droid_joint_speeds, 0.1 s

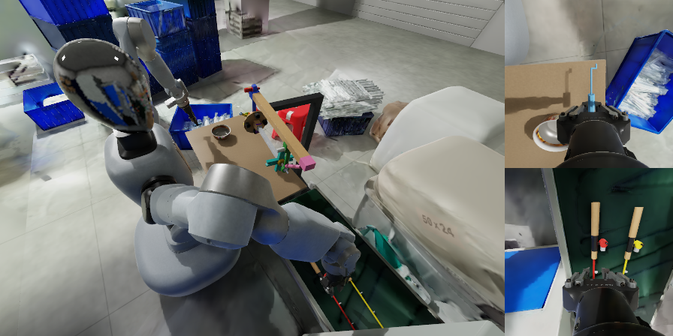R joints -90 -49 6 96 35 -4 -37, 377 -620 511, 7 -33 -94, 99 -6 10, 28. L joints 85 57 22 -112 60 -2 -20, 287 561 475, 27 7 -96, 5 99 9, 16. Camera 75 -585 1304, 32 57 -76, 87 -49 0

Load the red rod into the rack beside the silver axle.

[-0.09, 0.05, 0.03, -0.03, -0.01, -0.02, 0.05, 0.72, 0.00, 0.00, 0.00, 0.00, 0.00, 0.00, 0.00, 1.00]
